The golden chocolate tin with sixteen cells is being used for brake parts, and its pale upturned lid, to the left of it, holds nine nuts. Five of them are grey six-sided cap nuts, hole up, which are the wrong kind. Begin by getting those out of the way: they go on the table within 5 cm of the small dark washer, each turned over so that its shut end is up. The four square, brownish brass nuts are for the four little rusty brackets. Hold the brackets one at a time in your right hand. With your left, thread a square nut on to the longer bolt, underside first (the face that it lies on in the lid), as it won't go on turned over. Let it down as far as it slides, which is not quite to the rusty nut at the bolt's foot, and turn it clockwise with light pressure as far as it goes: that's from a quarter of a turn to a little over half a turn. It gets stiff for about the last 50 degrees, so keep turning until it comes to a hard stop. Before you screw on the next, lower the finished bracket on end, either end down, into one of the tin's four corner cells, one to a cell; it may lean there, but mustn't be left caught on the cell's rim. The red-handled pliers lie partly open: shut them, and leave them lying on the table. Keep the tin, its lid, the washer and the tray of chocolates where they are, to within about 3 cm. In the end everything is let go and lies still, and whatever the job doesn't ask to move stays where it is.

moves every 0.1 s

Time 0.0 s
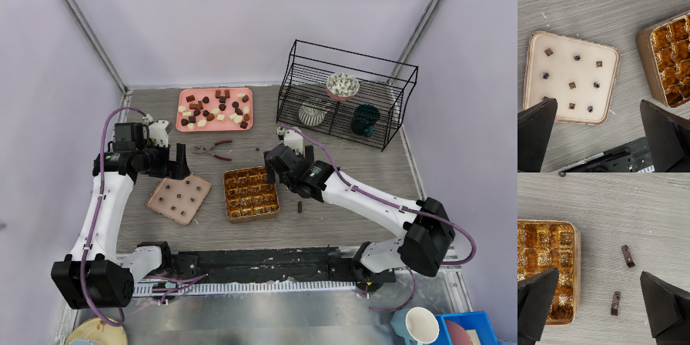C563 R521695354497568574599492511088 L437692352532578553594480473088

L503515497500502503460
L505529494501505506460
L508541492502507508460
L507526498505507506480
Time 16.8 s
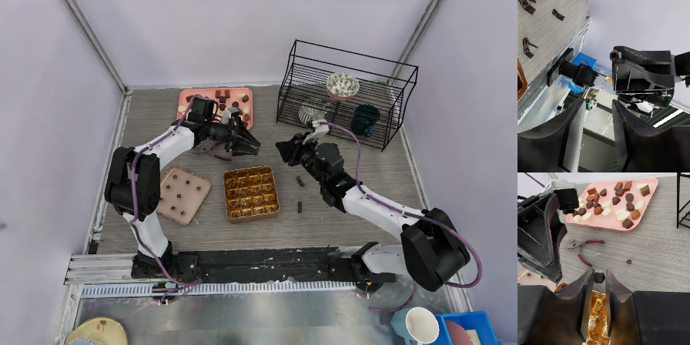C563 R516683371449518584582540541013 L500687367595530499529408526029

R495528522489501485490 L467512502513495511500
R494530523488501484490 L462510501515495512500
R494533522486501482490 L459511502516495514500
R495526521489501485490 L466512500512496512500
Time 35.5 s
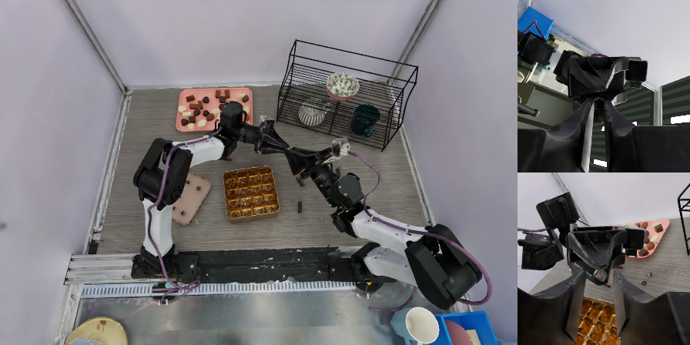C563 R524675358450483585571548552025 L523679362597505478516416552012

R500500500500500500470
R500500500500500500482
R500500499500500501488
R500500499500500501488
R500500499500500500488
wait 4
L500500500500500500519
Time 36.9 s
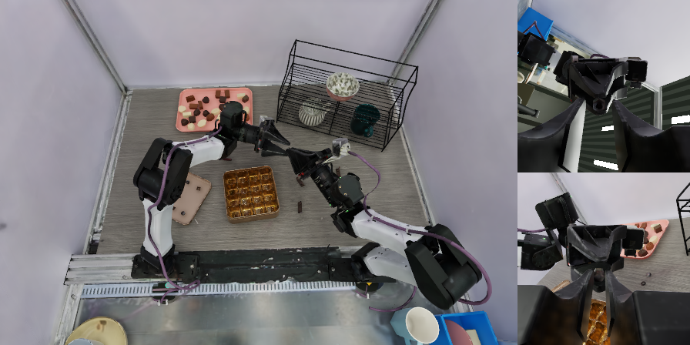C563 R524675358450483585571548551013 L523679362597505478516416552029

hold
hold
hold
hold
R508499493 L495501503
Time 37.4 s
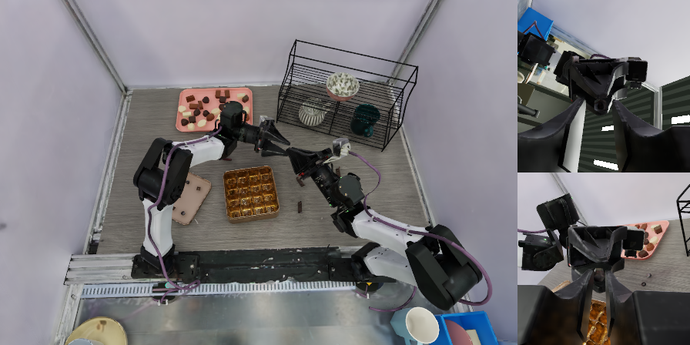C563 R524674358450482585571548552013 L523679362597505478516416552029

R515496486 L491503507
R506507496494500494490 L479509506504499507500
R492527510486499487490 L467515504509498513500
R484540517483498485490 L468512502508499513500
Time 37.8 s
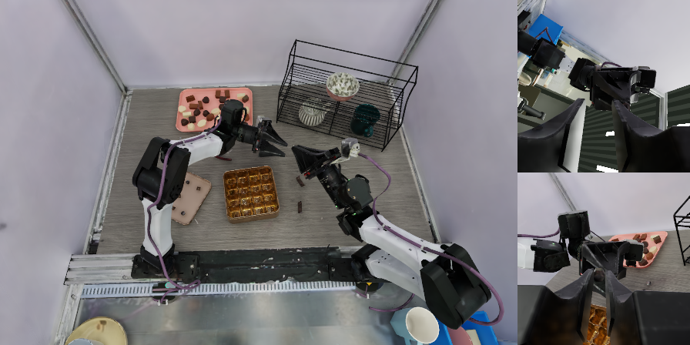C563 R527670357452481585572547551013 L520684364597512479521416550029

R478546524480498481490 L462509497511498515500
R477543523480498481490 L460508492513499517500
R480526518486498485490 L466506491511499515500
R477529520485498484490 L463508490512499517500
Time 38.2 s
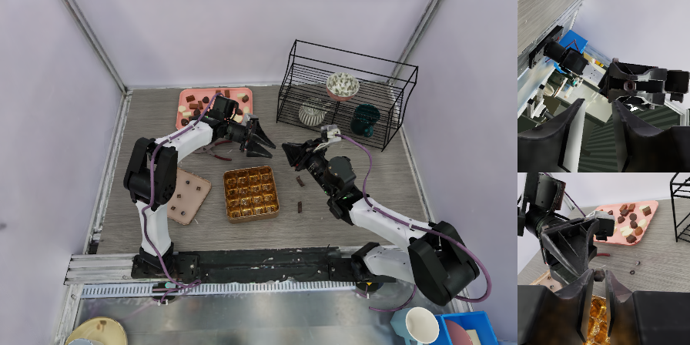C563 R521678365450502586578544544013 L511688365594528483533415541029

R478536519483498482490 L459511491513498519500
R481532516485499484490 L466506493511498515500
R481534518484499483490 L463505494513498516500
R481536518483500481490 L461505495515498517500
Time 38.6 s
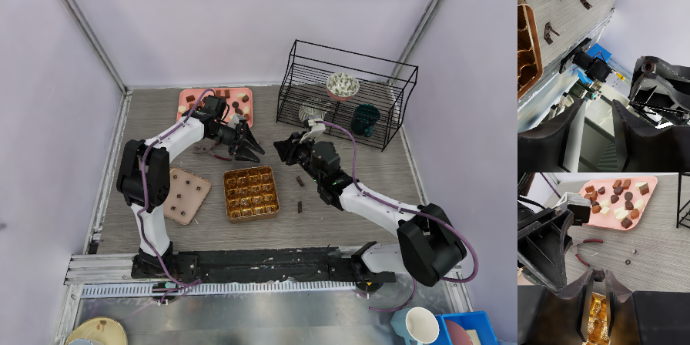C563 R515684372450520584583539541013 L502693364589545488546418534029

R484530516486500484490 L468502495512499514500
R483533517485500483490 L463504496513498516500
R484537517483500481490 L460509495513497518500
R486531515486500484490 L466508495510498515500
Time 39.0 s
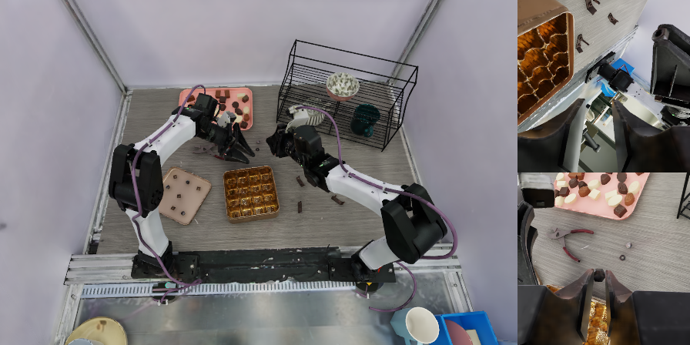C563 R508690380453536580587532537013 L494696364581558496558422524029

R484533516484500482490 L462511494511497517500
R485538514483500480490 L459515493511497519500
R487531512485500483490 L465514492508497516500
R486534513484500482490 L461514493510496518500
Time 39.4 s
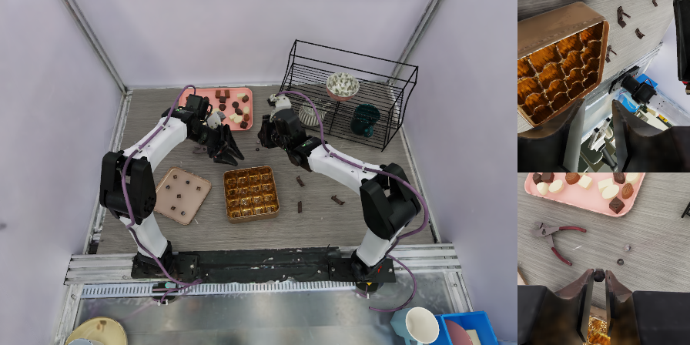C563 R502695387458551575591525534013 L485700364571570505569429517029

R488539511482500480490 L458515494512496519500
R490531510485501483490 L465514493509497516500
R489534509485500482490 L461514496511496517500
R492538505483500480490 L458516498513496519500
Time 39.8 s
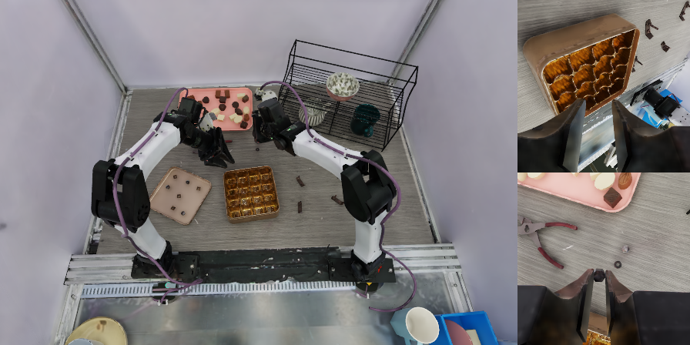C563 R497701394465564568593517531013 L476704363559580513579440512029

R489534510483500480490 L451521497515495523500
R489535509483500480490 L448520499517495524500
R496538500483500480490 L448519503519495525500
R500537496483500481490 L447519505519495525500
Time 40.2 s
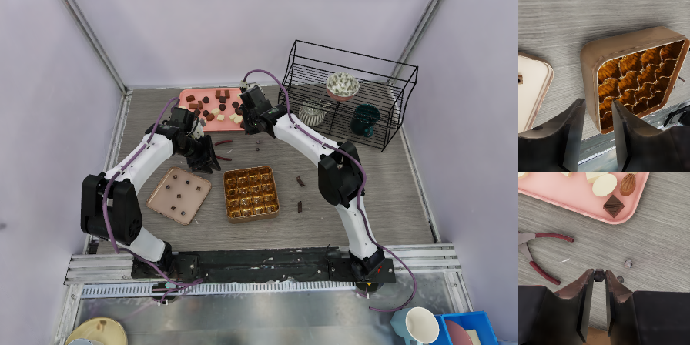C563 R490707402473575561595509530013 L463710361540588526590457507029

R504543491484500482490 L447520506520495525500
R506549489485500483490 L446520507520495526500
R510555485486500485490 L446519508520495526500
R510553484488500487490 L449516509520495524500
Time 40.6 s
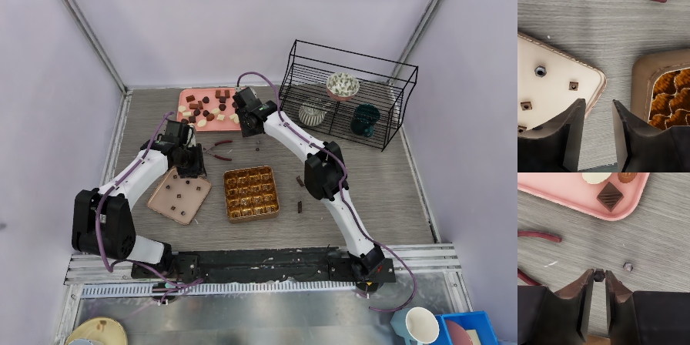C563 R489718403481583552595503530013 L449717361519590540597478504029

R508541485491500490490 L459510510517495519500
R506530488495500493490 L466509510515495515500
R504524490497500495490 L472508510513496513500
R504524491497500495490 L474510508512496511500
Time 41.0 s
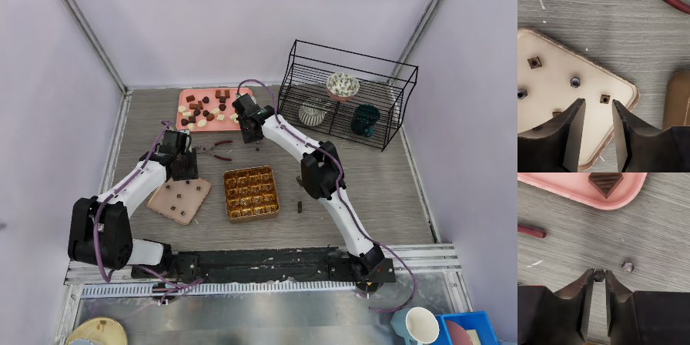C563 R490725401485586548596500530013 L441722362506587549600492503029

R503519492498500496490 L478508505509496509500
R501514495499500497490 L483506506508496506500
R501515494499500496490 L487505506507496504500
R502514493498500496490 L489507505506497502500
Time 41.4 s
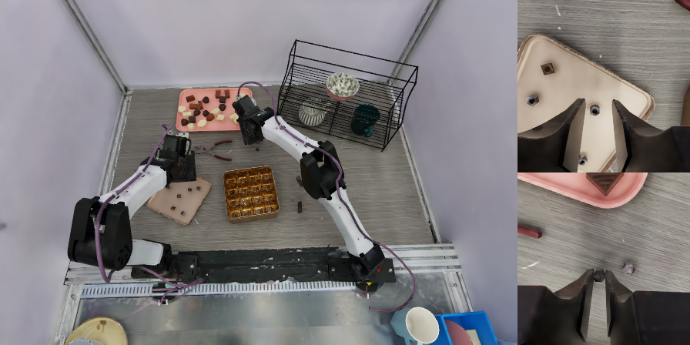C563 R490726402484586549596501530013 L439724363501585553600497503029

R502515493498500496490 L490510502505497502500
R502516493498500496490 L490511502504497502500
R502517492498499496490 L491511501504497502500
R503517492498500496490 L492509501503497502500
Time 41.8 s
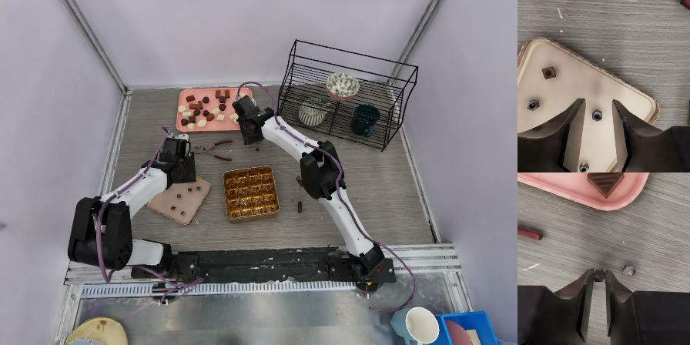C563 R490727402484586549595501530013 L438726363500583555600498503029

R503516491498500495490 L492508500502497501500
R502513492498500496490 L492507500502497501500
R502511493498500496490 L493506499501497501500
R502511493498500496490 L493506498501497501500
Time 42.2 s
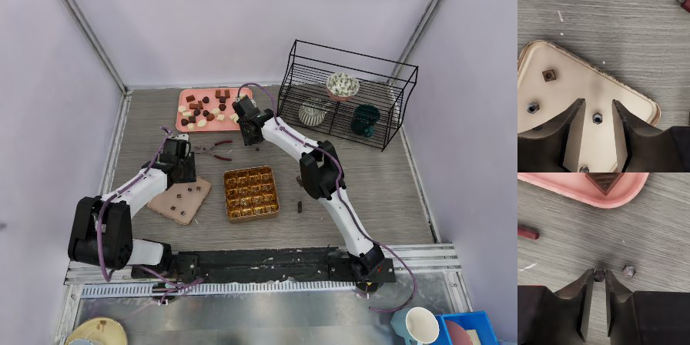C563 R490728401485586549595500530013 L438726364500583556600498503029

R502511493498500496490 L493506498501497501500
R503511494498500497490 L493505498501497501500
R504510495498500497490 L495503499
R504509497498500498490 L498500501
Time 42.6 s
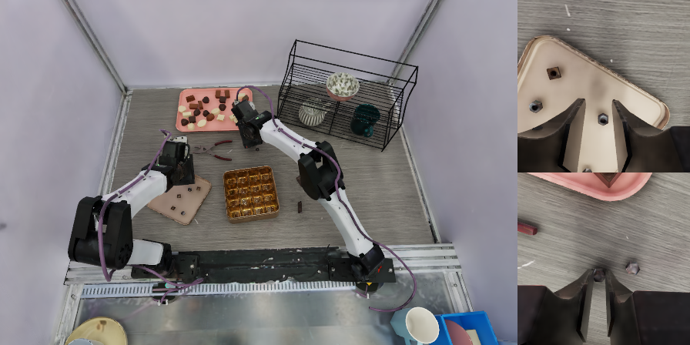C563 R490730400486587548595498530013 L436728363498583556600499505029

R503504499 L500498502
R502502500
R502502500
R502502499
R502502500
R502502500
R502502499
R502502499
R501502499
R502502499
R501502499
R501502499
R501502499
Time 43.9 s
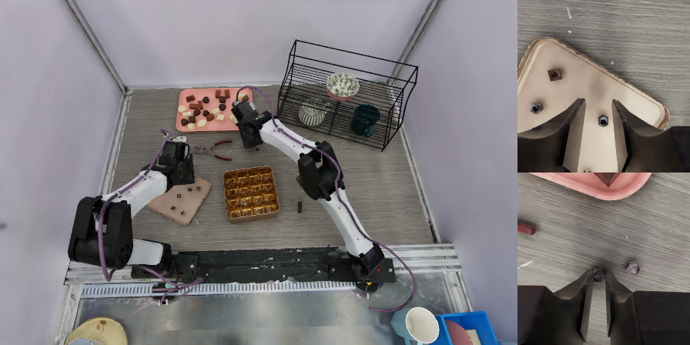C563 R490730400487587548595498530013 L436728363498582557600499506029

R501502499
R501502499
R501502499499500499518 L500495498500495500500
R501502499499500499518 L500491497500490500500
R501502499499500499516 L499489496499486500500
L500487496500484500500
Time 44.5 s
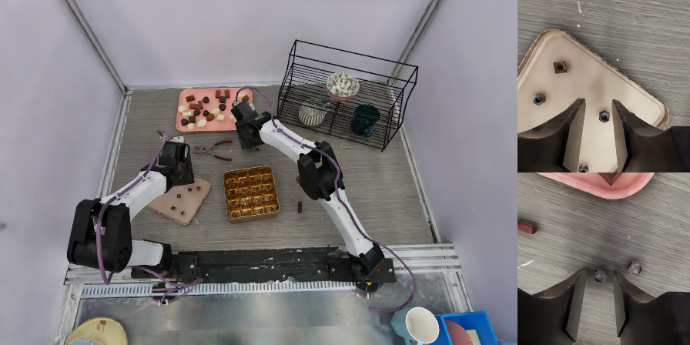C563 R490730399486587548595498531030 L435727362493583556599498515029

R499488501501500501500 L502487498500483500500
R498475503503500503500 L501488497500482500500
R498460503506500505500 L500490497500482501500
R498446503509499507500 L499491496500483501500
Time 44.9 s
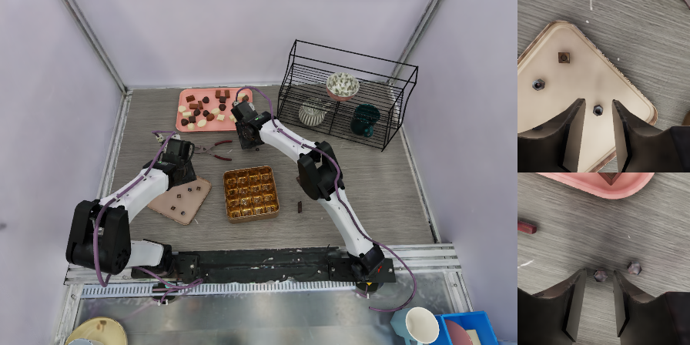C563 R490730399487587547595498531030 L435724362485582555595497530029

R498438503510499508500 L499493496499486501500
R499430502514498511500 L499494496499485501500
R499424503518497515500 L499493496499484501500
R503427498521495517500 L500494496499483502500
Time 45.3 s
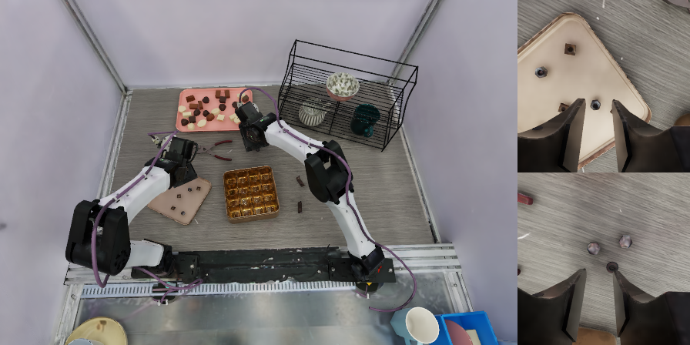C563 R495725393486586548595497533030 L436722361478582553590496543029

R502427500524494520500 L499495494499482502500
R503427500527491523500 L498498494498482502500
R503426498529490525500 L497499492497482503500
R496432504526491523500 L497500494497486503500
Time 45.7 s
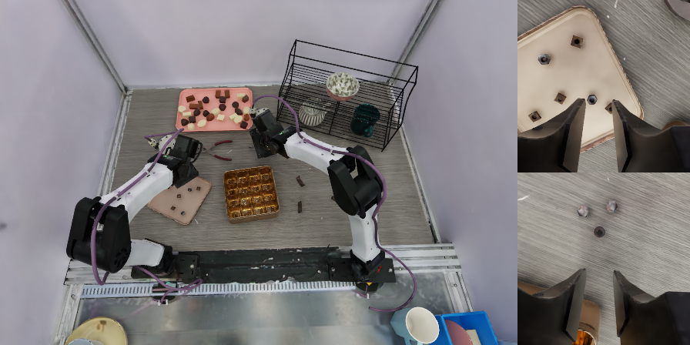C563 R504718385476579557593501538030 L436720360471582549582495557029

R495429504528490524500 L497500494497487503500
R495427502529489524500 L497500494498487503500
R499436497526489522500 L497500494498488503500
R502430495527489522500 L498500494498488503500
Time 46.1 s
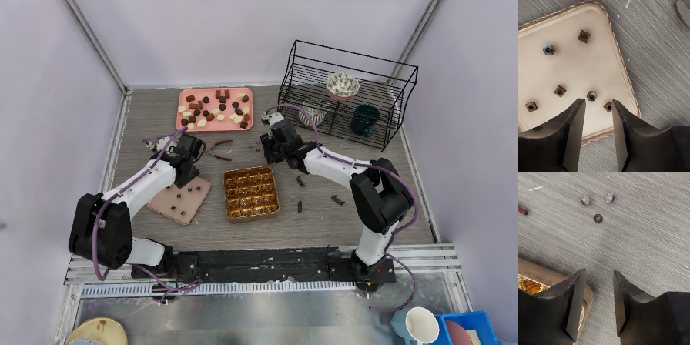C563 R509712380464567565589506544030 L436720359466583545574495567029

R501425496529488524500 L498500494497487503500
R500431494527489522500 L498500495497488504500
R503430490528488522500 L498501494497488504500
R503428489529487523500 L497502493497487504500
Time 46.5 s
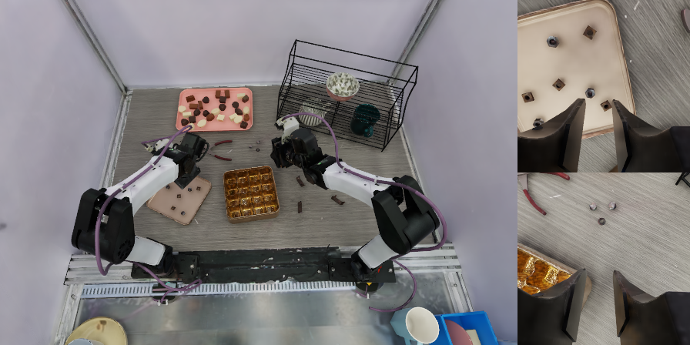C563 R515705374451552570585510552030 L436720359461583540566495575029

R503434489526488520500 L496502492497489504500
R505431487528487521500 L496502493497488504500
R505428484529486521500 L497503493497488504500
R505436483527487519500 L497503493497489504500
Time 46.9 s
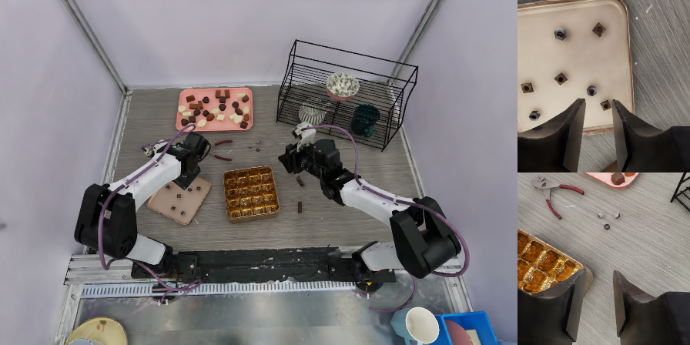C563 R521699368441535573580513559030 L436720358457583535557495582029

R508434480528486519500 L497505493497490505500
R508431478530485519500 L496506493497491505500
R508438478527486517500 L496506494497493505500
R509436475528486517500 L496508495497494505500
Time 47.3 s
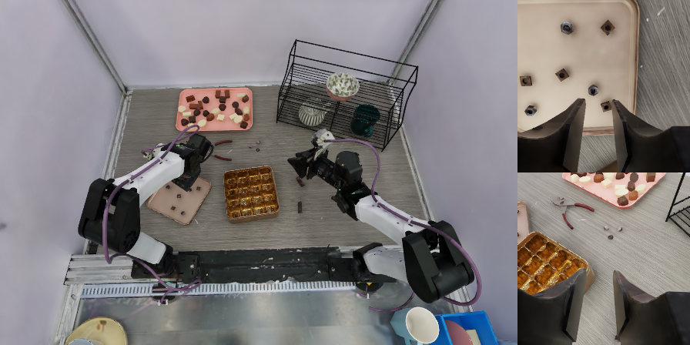C563 R528692362433517572574512566030 L436722357454584530549495587029

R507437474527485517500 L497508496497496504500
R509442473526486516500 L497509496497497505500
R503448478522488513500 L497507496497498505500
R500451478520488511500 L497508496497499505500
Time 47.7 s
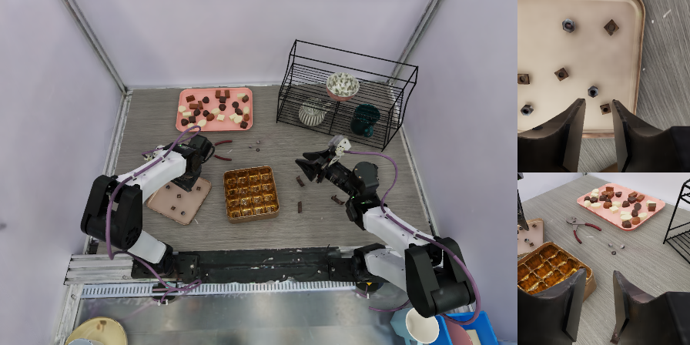C563 R532685358428500569569510572030 L436724357453584528545495589029

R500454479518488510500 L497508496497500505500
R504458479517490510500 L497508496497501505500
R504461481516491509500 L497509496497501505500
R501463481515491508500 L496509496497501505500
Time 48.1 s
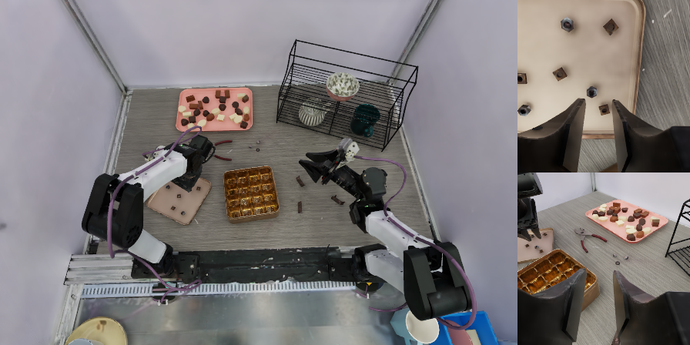C563 R535681355425491565565508576030 L436725357453584528545495589029

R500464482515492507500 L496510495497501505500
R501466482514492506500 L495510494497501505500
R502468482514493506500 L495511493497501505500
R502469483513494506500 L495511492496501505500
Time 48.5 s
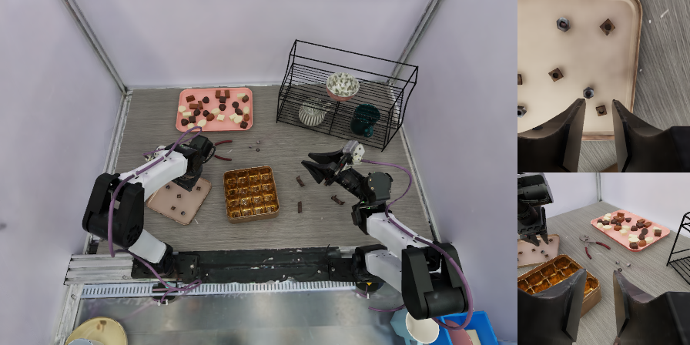C563 R536678353423484562562507578030 L436725358453584529545494589029

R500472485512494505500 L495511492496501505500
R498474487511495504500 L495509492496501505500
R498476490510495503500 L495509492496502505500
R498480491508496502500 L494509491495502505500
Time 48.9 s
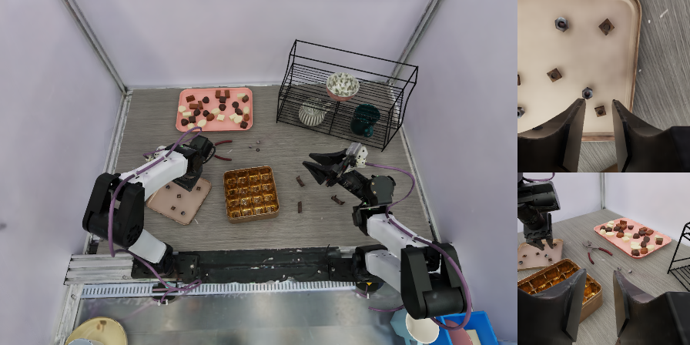C563 R536676351422481560560505580030 L436726358453583529544493589029

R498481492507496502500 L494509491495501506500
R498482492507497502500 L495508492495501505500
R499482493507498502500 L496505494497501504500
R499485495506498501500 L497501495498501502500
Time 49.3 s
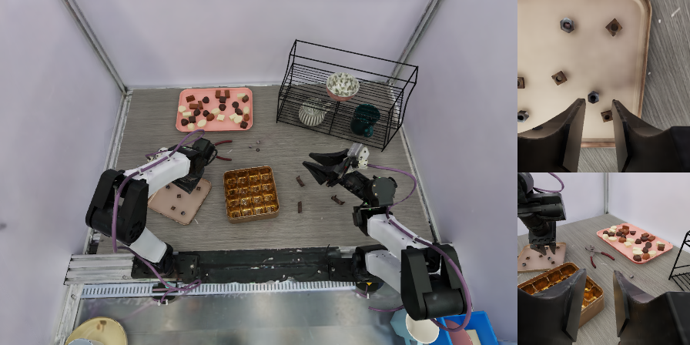C563 R536673350421477557558502581030 L435728357451583527545498589029

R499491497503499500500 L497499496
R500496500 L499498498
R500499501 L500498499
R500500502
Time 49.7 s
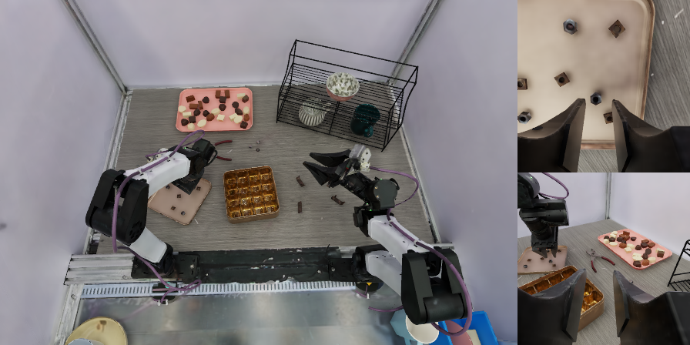C563 R536671348421475555557500582030 L435728356450582527545498589029

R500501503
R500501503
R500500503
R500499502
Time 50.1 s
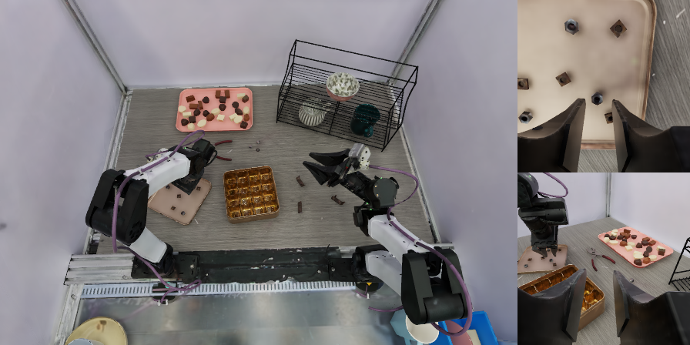C563 R536672349421476556557501582030 L435728356450582527545499589029

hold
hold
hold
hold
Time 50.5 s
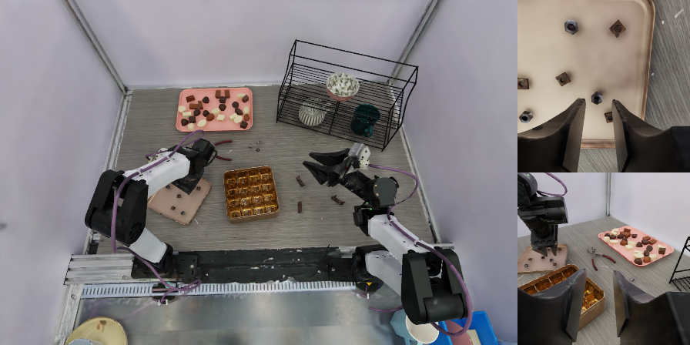C563 R536672349421477556557502582030 L435728356450582527546498589029

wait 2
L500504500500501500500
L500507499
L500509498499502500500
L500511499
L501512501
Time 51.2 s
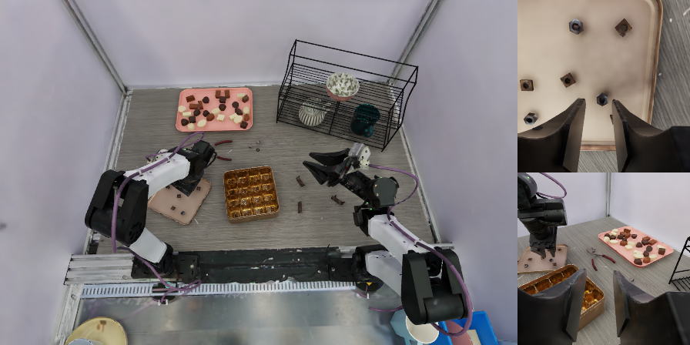C563 R536672349421477556557502582030 L434729355450582526547500588029

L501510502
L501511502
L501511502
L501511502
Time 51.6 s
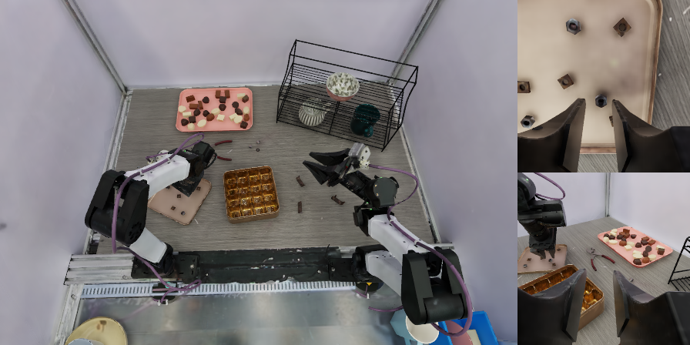C563 R536672349421477556558501582030 L434730355450582527548499588029

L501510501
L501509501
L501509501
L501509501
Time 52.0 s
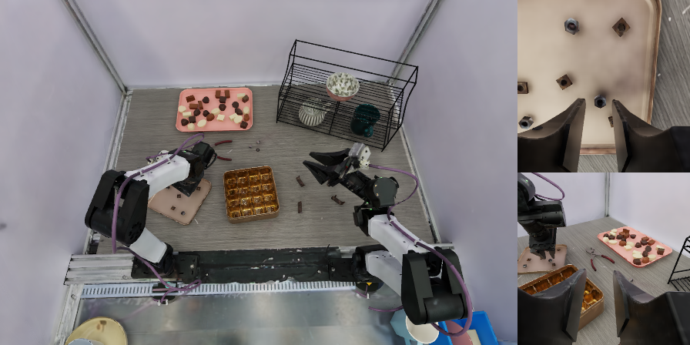C563 R536672349421477556558502582030 L435730355451582528548499588029

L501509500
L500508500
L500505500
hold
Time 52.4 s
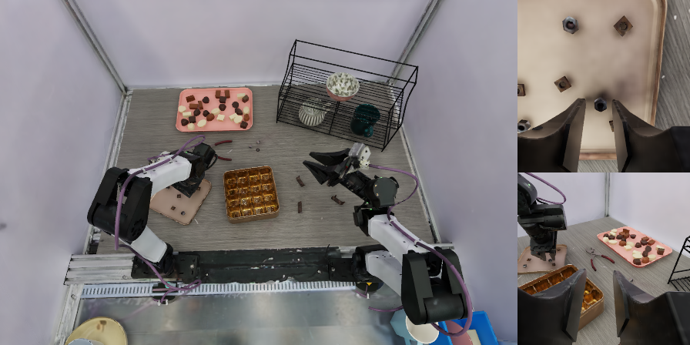C563 R536672349421477556558502582030 L435732355450582527548500588029

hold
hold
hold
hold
